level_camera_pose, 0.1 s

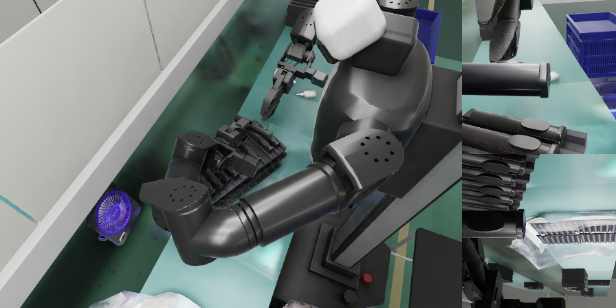R 102 768 672, -50 33 -80, -18 -94 -28, 40. L 49 783 634, 50 44 75, -26 90 -35, 25. Camera 1024, -1 83 56, 100 1 0
R525692418450533420482406472040 L512696409550544575474590465025

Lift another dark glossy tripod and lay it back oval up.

R525692418450533420482406472041 L512696409550536578480593470012
